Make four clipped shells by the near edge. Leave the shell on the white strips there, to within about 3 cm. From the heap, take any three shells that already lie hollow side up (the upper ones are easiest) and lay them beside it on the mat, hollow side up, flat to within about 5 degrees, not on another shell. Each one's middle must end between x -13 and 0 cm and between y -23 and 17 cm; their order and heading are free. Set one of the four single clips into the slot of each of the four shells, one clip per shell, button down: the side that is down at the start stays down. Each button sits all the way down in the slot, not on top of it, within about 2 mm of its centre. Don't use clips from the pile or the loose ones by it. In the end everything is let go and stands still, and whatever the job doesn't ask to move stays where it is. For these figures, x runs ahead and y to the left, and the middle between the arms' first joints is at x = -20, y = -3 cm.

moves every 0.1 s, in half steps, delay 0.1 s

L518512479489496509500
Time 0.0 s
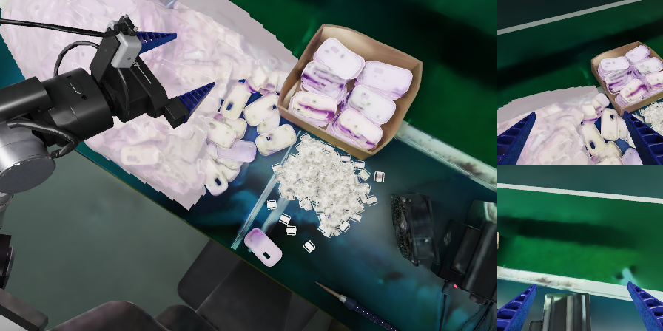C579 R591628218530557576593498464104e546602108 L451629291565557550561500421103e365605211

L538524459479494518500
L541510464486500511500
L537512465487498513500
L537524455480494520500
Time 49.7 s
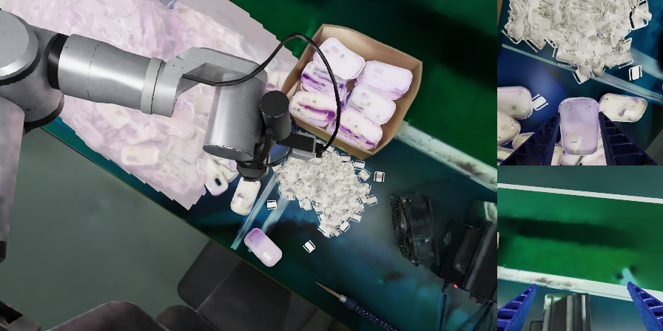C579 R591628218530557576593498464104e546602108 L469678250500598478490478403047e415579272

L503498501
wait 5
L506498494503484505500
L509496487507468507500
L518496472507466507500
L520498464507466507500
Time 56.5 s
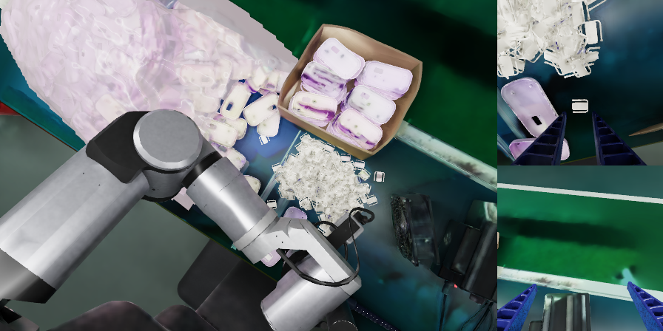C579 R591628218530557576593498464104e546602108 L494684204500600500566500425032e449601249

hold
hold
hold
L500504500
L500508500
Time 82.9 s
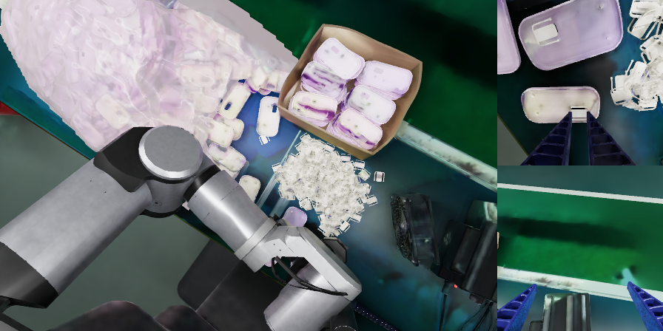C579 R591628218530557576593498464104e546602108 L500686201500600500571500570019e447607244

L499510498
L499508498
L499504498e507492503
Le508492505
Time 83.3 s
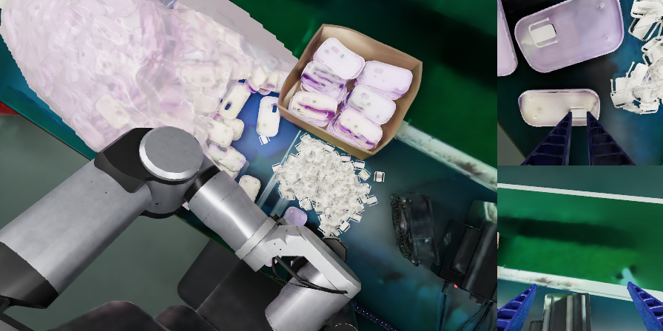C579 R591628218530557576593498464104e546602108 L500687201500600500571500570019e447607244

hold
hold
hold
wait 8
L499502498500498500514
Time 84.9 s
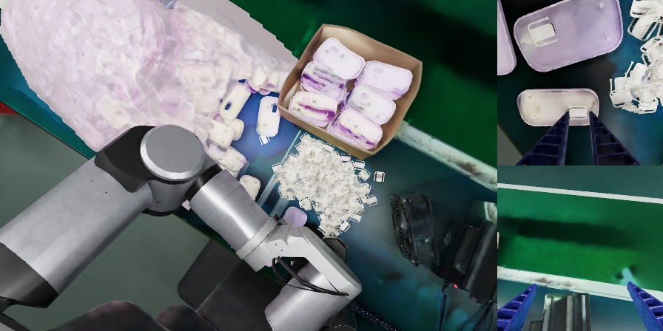C579 R591628218530557576593498464104e546602108 L500687201501600500571499571025e448606245

L496476498
L499450503500514500500
L499428506500526500500
L493418514501530497500
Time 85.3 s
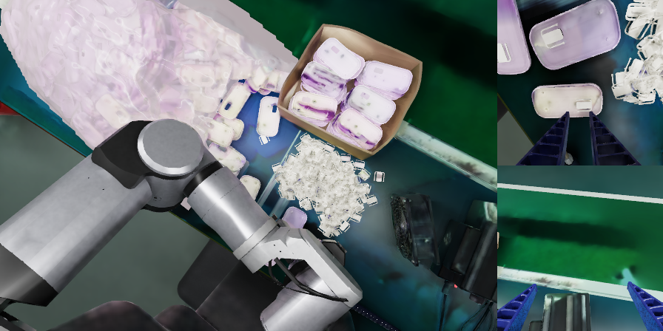C579 R591628218530557576593498464104e546602108 L498678200499600500577501563025e449602248

L481416519501530497500e506444546
L470422524501532497540e500438552
L464426530501534497540
L458432531502532499540
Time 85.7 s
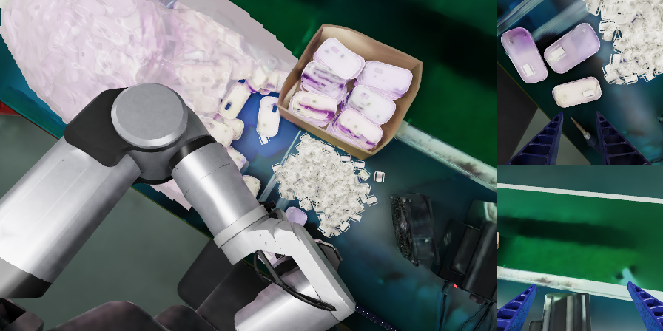C579 R591628218530557576593498464104e546602108 L492664204499600499589501546049e449593256

L458432531501532497540
L457434532501532497532e472432546
L458434534502532499515e471424544
L478460521502518499500
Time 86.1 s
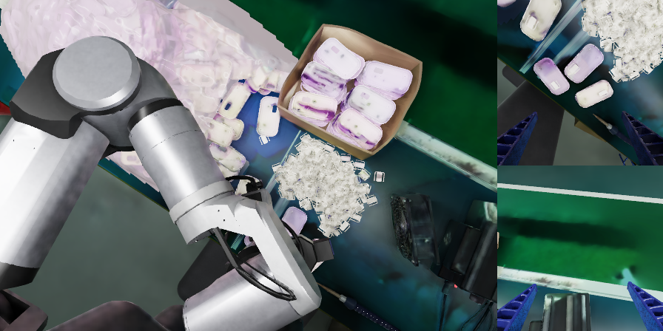C579 R591628218530557576593498464104e546602108 L482651211499600499597501523101e443583265

L497486507
hold
hold
hold
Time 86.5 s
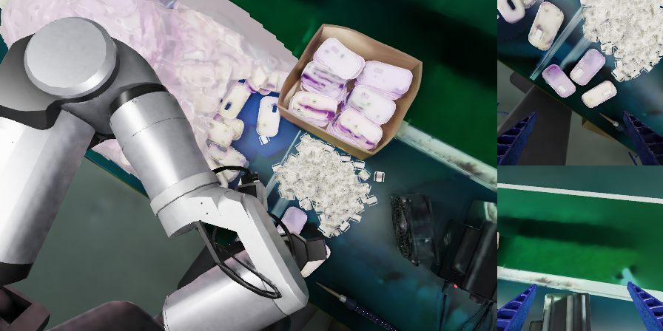C579 R591628218530557576593498464104e546602108 L480648213499600500598501519103e442578267

hold
hold
hold
hold
hold
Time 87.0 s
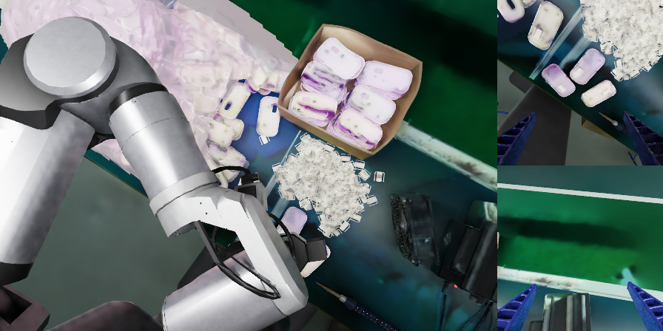C579 R591628218530557576593498464104e546602108 L481647213500600500598501519103e442578268

hold
hold
hold
hold
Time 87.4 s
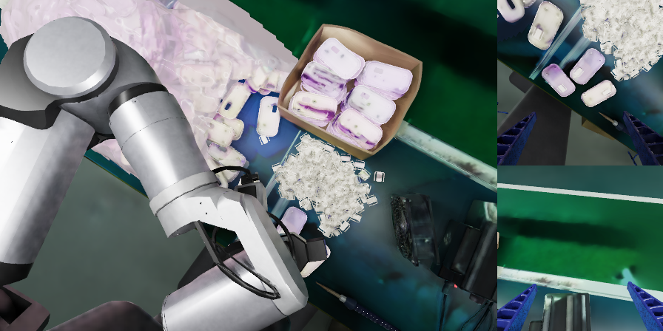C579 R591628218530557576593498464104e546602108 L481647213500600500598500519103e442578268

hold
hold
hold
hold
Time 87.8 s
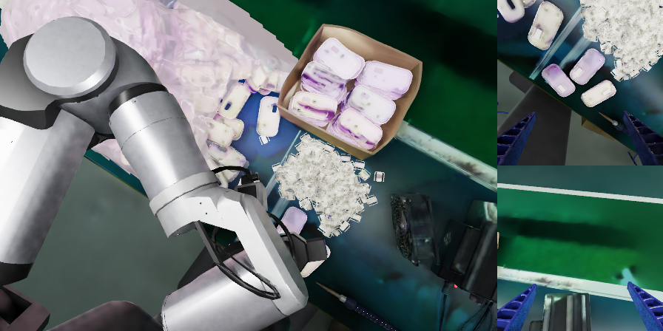C579 R591628218530557576593498464104e546602108 L481647213500600500598500519103e442578268

done
